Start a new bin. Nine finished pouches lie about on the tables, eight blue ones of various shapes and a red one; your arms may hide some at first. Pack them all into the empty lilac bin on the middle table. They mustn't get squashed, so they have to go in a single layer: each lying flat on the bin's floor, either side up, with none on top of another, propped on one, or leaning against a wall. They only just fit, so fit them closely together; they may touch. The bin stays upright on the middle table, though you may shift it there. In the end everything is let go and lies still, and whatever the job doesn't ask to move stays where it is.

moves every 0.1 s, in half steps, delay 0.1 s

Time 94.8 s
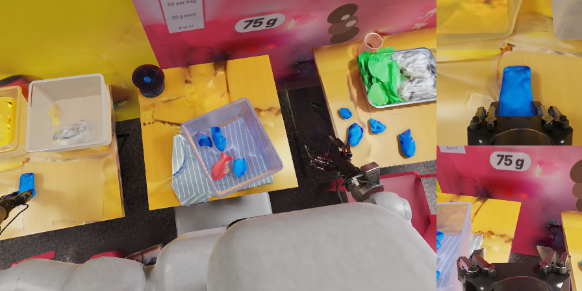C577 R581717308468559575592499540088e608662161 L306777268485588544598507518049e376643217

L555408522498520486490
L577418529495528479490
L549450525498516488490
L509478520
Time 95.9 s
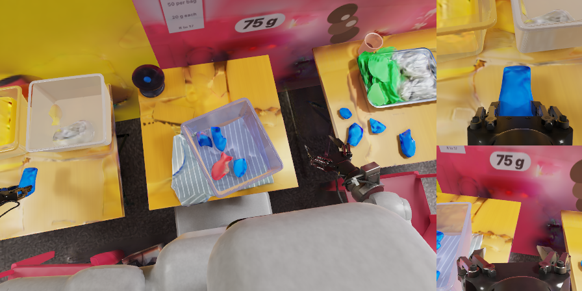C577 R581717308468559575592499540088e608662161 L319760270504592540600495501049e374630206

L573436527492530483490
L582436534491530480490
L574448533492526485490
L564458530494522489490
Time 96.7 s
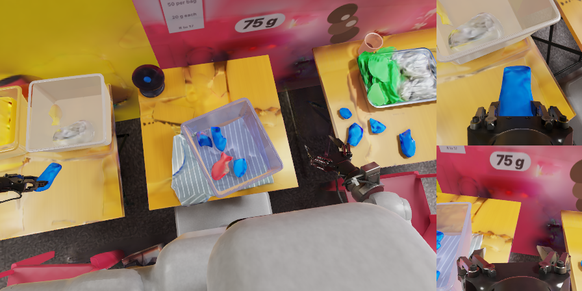C577 R581717308468559575592499540088e608662161 L347742275533593518592474470049e374627203

L571472526495516495490
L571474524495516495490
L571476524497514495490
L568478522496512497490
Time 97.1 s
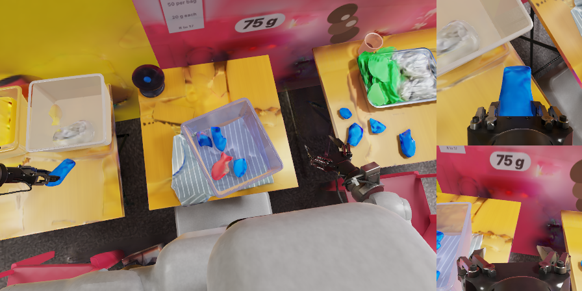C577 R581717308468559575592499540088e608662161 L359738278537592511587469462049e374626203

L570478522498512498490
L570480522498512498490
L570482522498510500490
L571482524500510500490
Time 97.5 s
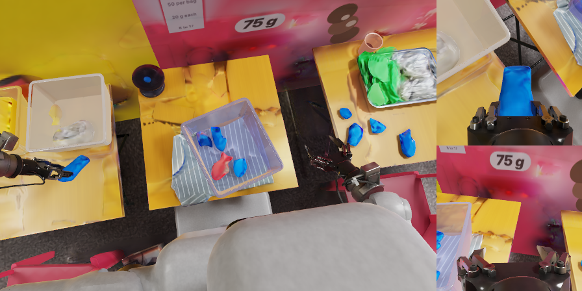C577 R581717308468559575592499540088e608662161 L374734282539592504584467457049e374626203

L573482527502510500490
L573484525502510500490
L573484525502510500490
L573486525504508503490
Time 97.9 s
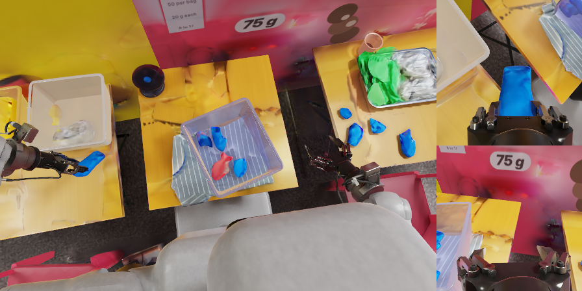C577 R581717308468559575592499540088e608662161 L386732286539592502582467453049e374626203

L575486525506508503490
L572488519502506502490
L572486519503506505490
L572484517503506507490e507434537
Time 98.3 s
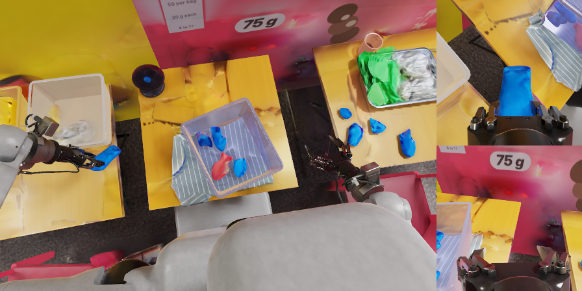C577 R581717308468559575592499540088e608662161 L400730291539592503580468448049e374621206

L571488512503508505490
L569492512504508503490
L571492512504506503490
L571492510506506503490e509464536
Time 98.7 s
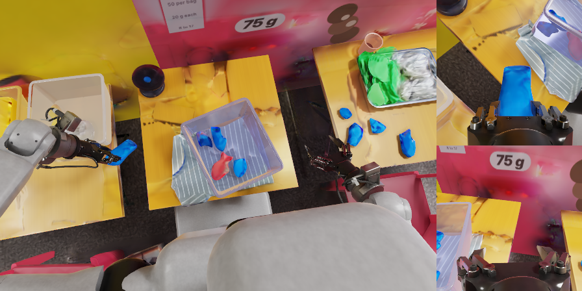C577 R581717308468559575592499540088e608662161 L416727295536593506579473444049e376611214

L571492510506506503490
L569492510506506503490
L573492513506506503490
L573492511504504503490e517462551
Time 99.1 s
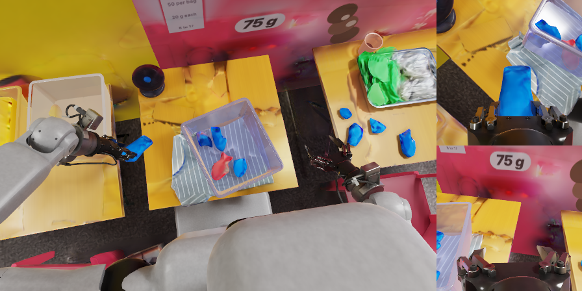C577 R581717308468559575592499540088e608662161 L428726298534594509578477442049e377606219

L575492511504506503490e522454560
L569494510505506505490
L573494511506506503490
L577494511506506501490e530466561
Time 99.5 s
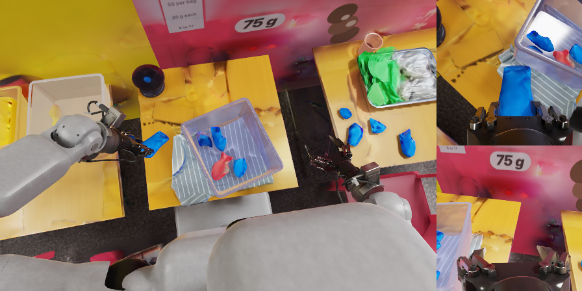C577 R581717308468559575592499540088e608662161 L442724302532594512578482440049e380600229

L575494513506506501490e537458568
L568498508504506503490
L571498510506506503490
L574500509506506503490e545472567
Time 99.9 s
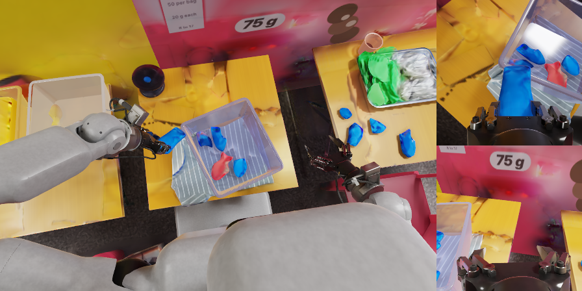C577 R581717308468559575592499540088e608662161 L456723305531594516576485437049e386594241

L576502507506506501490e551470568
L570506508506506503490
L572508506504506501490
L576512509504508499490
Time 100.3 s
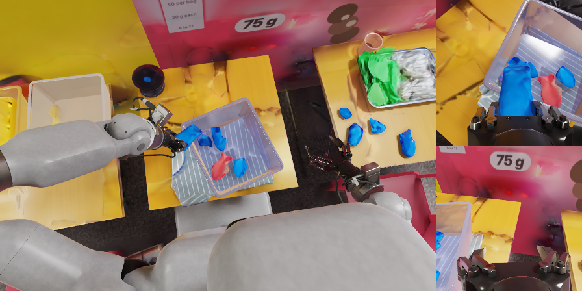C577 R581717308468559575592499540088e608662161 L472723308530593520575490434049e396590255

L574516509506506499490
L570520508506504501490
L570522504506506501490
L568526504506506499490
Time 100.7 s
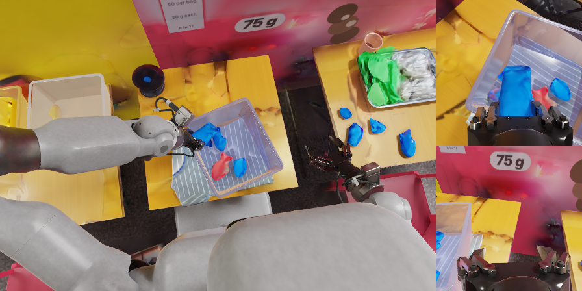C577 R581717308468559575592499540088e608662161 L486726311530592523573494431049e404593267

L566530504504506499490
L564536503504506499490
L564538505507504497490e533554549
L562544503506504499490e532562545
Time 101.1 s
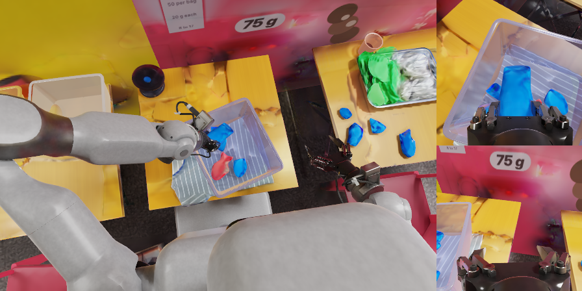C577 R581717308468559575592499540088e608662161 L498732313532591527570497429049e413599278

L563546501504504499490
L561548501505506497490
L554550502505504497490
L547556499504504499490
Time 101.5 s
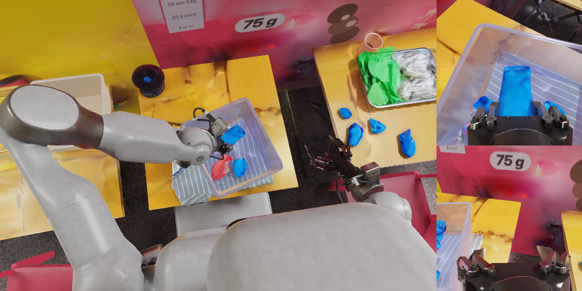C577 R581717308468559575592499540088e608662161 L510741314533590530568499427049e420611286

L545560498504504499490e519582521
L533566499e506592513
L525564496501500496490
L514544498
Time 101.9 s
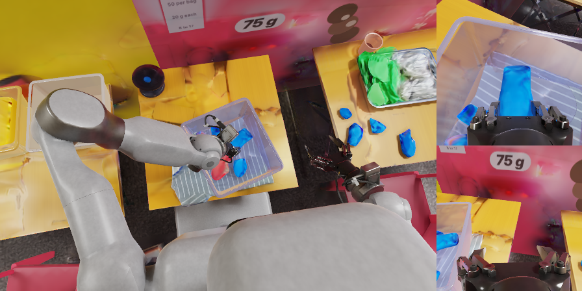C577 R581717308468559575592499540088e608662161 L517753314535588532567501425049e424625291

L508538497
L506536501e495548495
L507534497e487552492
L504528499
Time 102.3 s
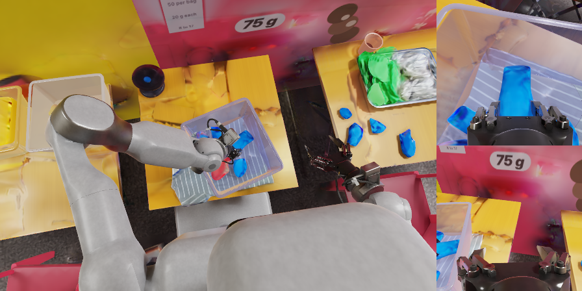C577 R581717308468559575592499540088e608662161 L518761314535588532566501425049e425633291

L506520501
L506516501
L508516497e493530493
L505516497e489534490
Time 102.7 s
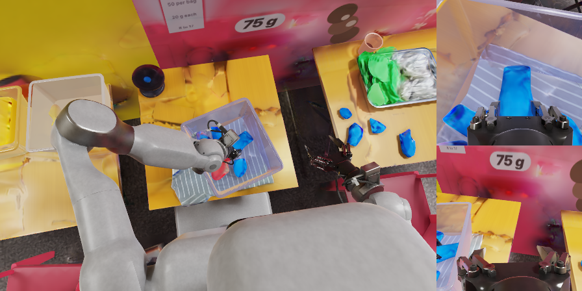C577 R581717308468559575592499540088e608662161 L519764315535588532567501425049e425637291

L503516496
L504512501
L504506501
L506502499e497512495
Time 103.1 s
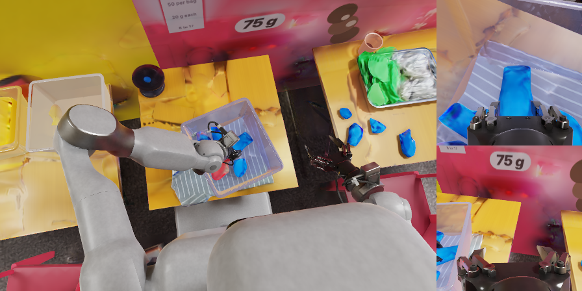C577 R581717308468559575592499540088e608662161 L519767315535588532567501425049e424642289

L507502497e495512495
L503502496
hold
hold
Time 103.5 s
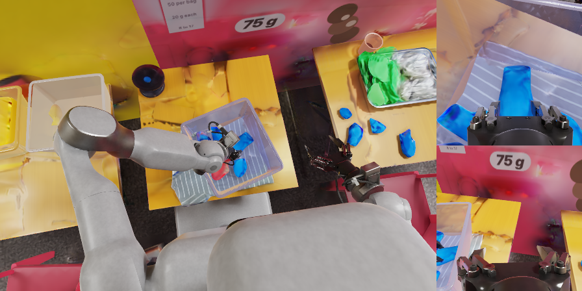C577 R581717308468559575592499540088e609662162 L519768315535588532566500425049e423643289

hold
R501514506487494492494 L500500498500500500521
R500528512476486482494 L500500500500500500521
R505524521477480478500e614474593 L500478500500500500515
R510528518477480478500e629432612 L502456500
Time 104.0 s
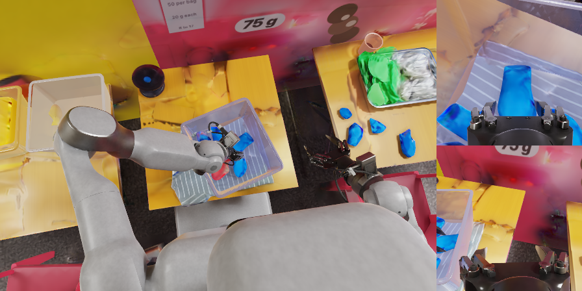C577 R581721309469569565589497546083e619661171 L519767314535588532567500425066e422643288

R516528512479478479500 L493434507500500502500e467472487
R517528509483478481500 L481428507e458466482
R517522509488486486500 L484440510
R517518507490486488500e541438565 L475448508499500504500
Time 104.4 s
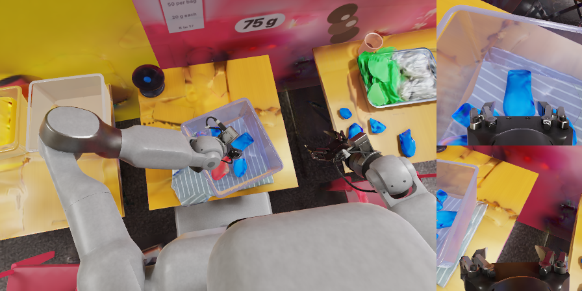C577 R583725312470580551581493559082e638649190 L517758314534589531567500425068e417639286

R518518505492482489500e535440564 L460446508499500508500
R519518507492482489500 L456438514501498506500
R516514504493488491500 L468456510
R517512507495488491500 L466460509499500504500
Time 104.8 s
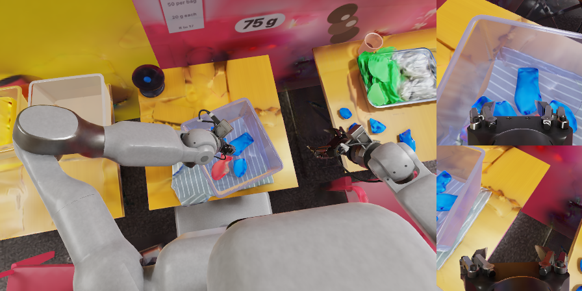C577 R585729313471586541572491569082e646637204 L509747316530591530567502426068e411628283

R520516505493482491500e515458551 L454454508497500508500e486436486
R523516509493480491500e516454557 L447444517501498508500e486424482
R520512505495488493500 L462462513501500506500
R520512505495488493500 L458468510499498508500
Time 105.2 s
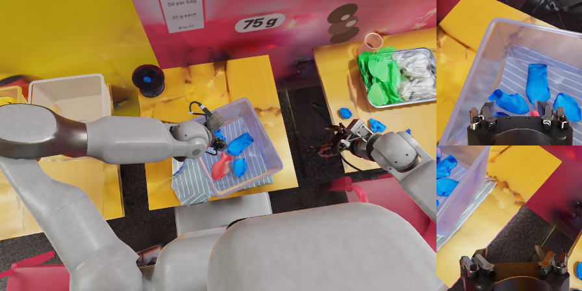C577 R588732314471590534562490578082e649631213 L500738317526592529567505426068e408617280

R519514507495480493500 L446464510497498510500e495436481
R525512512495478491500 L441456518499498510500e497422477
R521510507497488493500 L454470513501500508500
R523512509497480493500 L454476513499500508500
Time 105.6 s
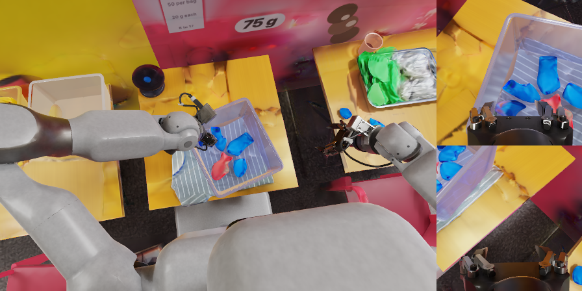C577 R592734315472592527551490585082e649629219 L491732319520594527568507427068e407607277

R533520507495468489500e504486545 L442476512497498510500e505440479
R544520515496466487500 L434472525499498510500e509430477
R543522510494466489500 L429474528501500510500
R543522512495466489500 L427480528499498510500
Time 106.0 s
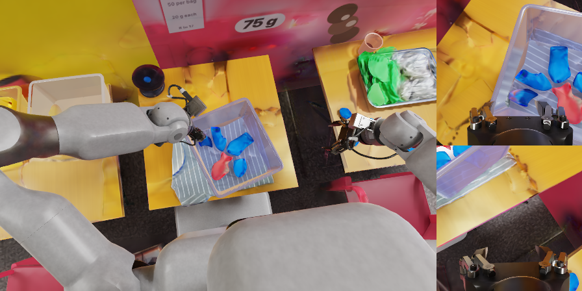C577 R597737316473594519532490594082e650627226 L481727321515596525568509427068e407597272

R545522513495466489500 L428484526499496510500e510454483
R543520512495464489500 L429486528499498510500e522448489
R544520515497464490500 L427486530498500512500
R543520512499466490500 L425488530498498512500
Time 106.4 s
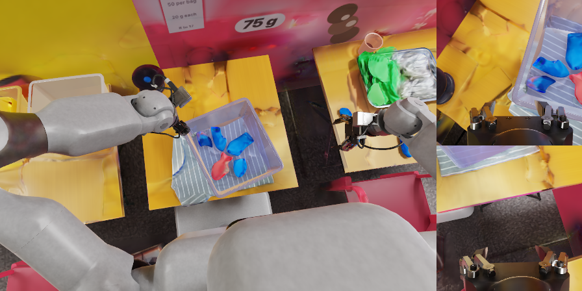C577 R605742319477597508500492600082e649627236 L465724325508597523567512427068e407589268

R543522510499466490500 L427488528499498510500
R537520507497470492500 L428490526499498510500e527462496
R533518507499476492500 L425490528499498510500e536456501
R529516506501478492500 L423488527498500512500
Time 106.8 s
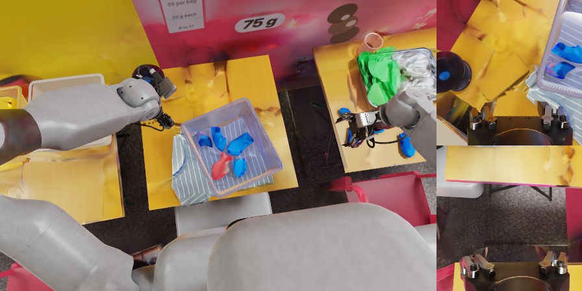C577 R613746321482598503476493597082e649627243 L451723330501598520566515427068e409584267

R532518505499472492500 L453492519499498506500
R537520509501466490500 L484496510e535474507
R543522510502464488500 L497498504e549466513
R541524508501464490500 L492494503
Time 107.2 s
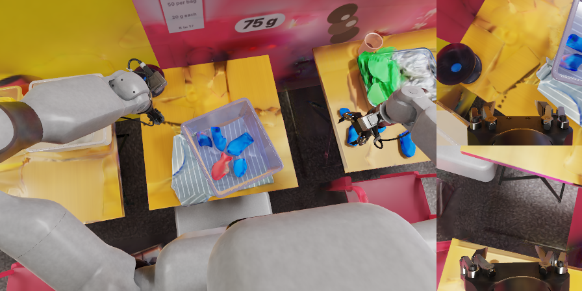C577 R619749323488599500454494588082e648627247 L444722332498598519567516427068e414580267

R539524510503464490500 L493496503
R543524508503464490500 Le541476510
R541524508503466490500 Le555470512
R541524510503466490500 L492496501
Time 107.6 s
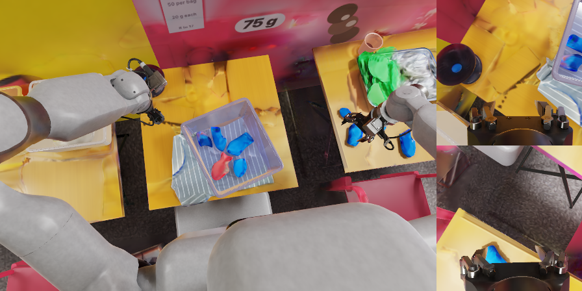C577 R627754325495600501431496572082e647627251 L444722333498598520566516427068e420576269

R541524508505464493500
R543524508505464493500
R546526505505466493500e496492514 Le535484507
R541526508507466493500e496490516 Le535484507
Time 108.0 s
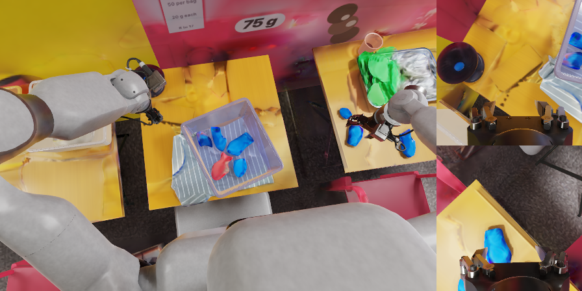C577 R635758327500600504415498553082e646628252 L443722333497598520566517427068e422575269

R530512504503480494500
R520512503503486496500
R519516509505482497500
R524520501502484498500
